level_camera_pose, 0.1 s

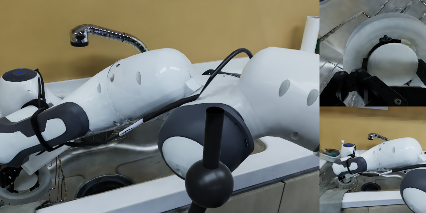R -378 555 640, -23 96 14, -50 0 -87, 75. Camera 742, 0 45 89, 100 0 0
R405639410477596514450500413075

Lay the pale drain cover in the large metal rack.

R406639409478597513450500413035
